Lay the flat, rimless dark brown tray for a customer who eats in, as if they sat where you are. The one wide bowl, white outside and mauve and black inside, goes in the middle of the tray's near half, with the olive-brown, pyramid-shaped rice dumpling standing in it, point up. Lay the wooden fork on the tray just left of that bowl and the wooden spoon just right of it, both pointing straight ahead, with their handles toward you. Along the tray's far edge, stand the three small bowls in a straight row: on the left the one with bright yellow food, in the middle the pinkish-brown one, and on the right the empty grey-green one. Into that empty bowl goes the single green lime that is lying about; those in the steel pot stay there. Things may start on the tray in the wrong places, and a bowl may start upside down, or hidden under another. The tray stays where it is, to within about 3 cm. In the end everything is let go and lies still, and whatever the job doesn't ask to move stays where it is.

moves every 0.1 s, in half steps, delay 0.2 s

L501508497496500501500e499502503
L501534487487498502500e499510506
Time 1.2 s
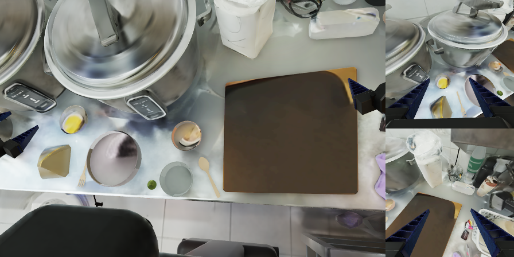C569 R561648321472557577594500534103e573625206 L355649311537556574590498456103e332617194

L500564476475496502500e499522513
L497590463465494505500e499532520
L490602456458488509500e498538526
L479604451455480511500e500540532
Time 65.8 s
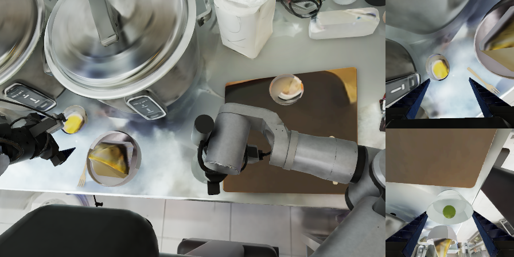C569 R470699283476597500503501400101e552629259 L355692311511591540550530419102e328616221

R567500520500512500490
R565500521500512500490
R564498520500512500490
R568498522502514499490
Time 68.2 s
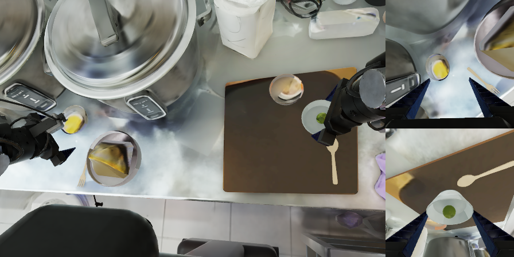C569 R545698316479597512456501410101e567618243 L355692311511591540550530419102e328616221

R526498564500514500490
R523498562501512502490
R516498535500508500490
R512502528500506500490
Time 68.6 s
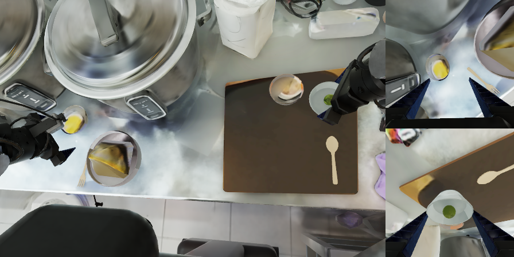C569 R550698327480597514449501414101e561621252 L355692311511591540550530419102e328616221

R510504532500506500490
R509504530500506500490
R510502525500506500490
R509502520
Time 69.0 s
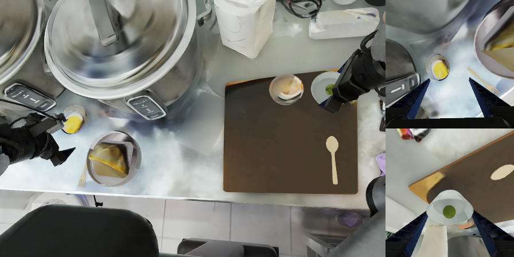C569 R551698333480597514447502415101e555621259 L355692311511591540550530419102e328616221

R506502513
R504506507
R504510502
R504512502500504500490
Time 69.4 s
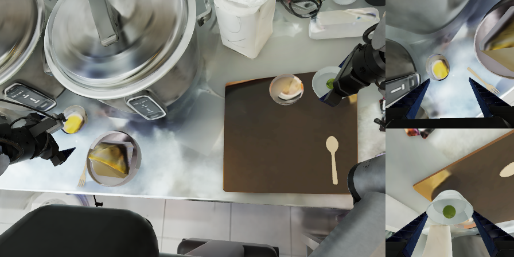C569 R552700336480597515446501416101e550621263 L355692311511591540550530419102e328616221

R505512504
R502514503
R502506503
hold
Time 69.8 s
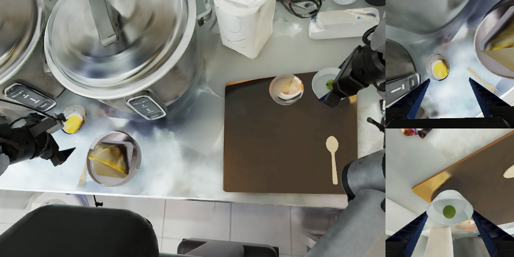C569 R552702336480597515444501417101e548622265 L355692311511591540550530419102e328616221

hold
hold
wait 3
R502502499500500500514
hold
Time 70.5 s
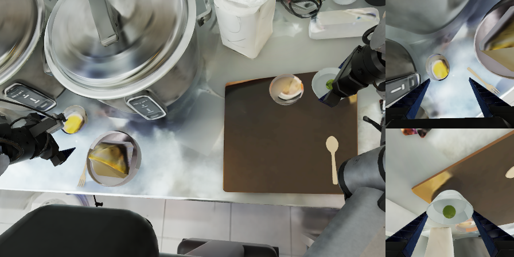C569 R552702336480597515444501417101e548622265 L355692311511591540550530419102e328616221

hold
hold
hold
hold
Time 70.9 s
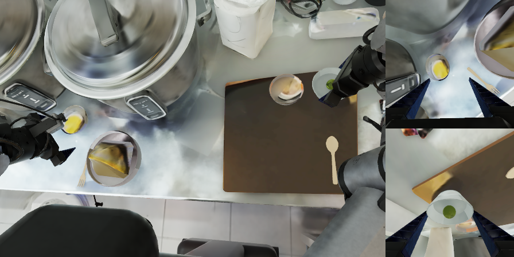C569 R553702336480597515444501417102e549621264 L355692311511591540550530419102e328616221

R503478498
R508458494
R498442489503490501460
R481436486504482502460
R456458481507476503460
R438484477509474503460
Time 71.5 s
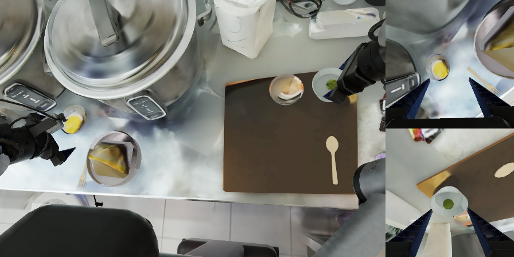C569 R552692334479597515449502414070e554619260 L355692311511591540550530419102e328616221

R430498472508474504471
R432496474508476504486
R433496475508476502500
R432498474508476502500
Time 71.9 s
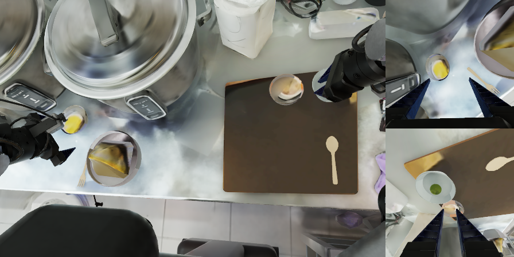C569 R537690329473595516467507406029e561619253 L355692311511591540550530419102e328616221

R456496484507484503500
R457498483507484503500
R445496479508480502500
R432498474508476502500
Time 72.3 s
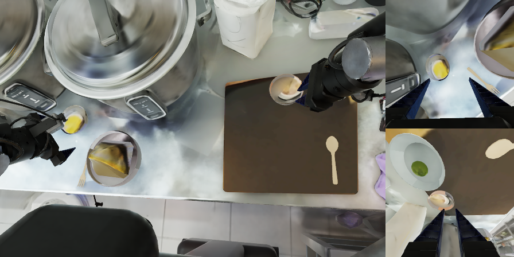C569 R528690325470594517478511403029e563620249 L355692311511591540550530419102e328616221

R458496485506486501500
R458498485507486503500e502514492
R443498480509480503500e502516489
R427498474511476502500
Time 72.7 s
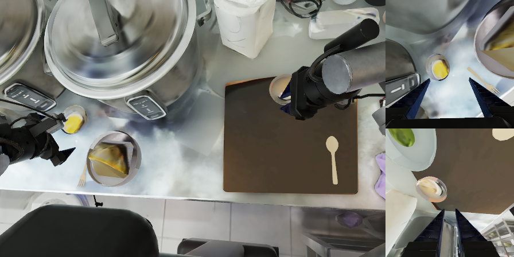C569 R518690321467593518491515402029e564621248 L355692311511591540550530419102e328616221

R456496484508486502500
R456498481507486503500
R444498478508480502500
R430498475511476502500
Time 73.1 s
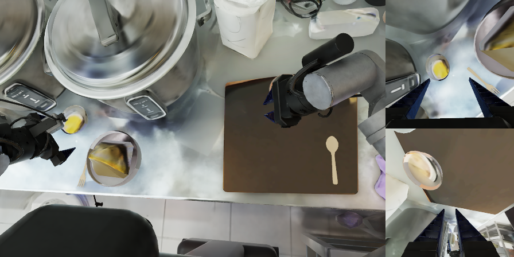C569 R506690317463591519503522402029e564623246 L355692311511591540550530419102e328616221

R454500483507484503500
R456500481506486501500
R444500478510482500500
R428498472512476504500
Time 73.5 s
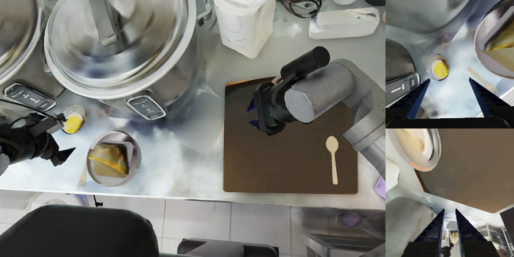C569 R496690313460590519515527405029e563625247 L355692311511591540550530419102e328616221

R456498481507484503500
R456500481507486500500
R442498479513482501500
R427496470512476504500e482528510
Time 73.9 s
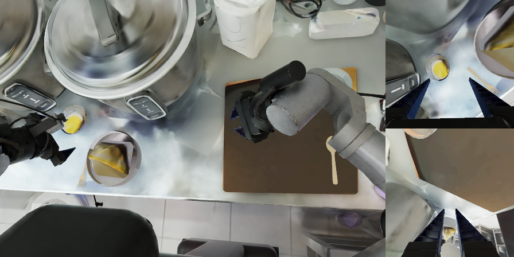C569 R483690308456587521529535411029e561628248 L355692311511591540550530419102e328616221

R456498481507486503500e486522507
R456498481508486502500
R443498480513482501500
R428498472511478502500
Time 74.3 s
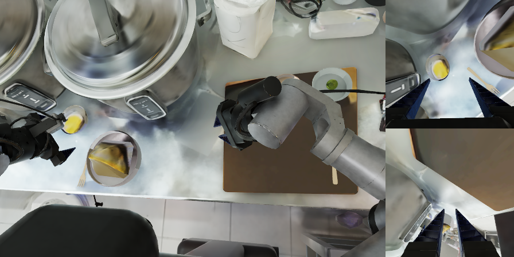C569 R474690305453586521538541417029e559632250 L355692311511591540550530419102e328616221

R457498483508486502500
R457498483508486502500
R444498478513482501500
R429498471514478503500
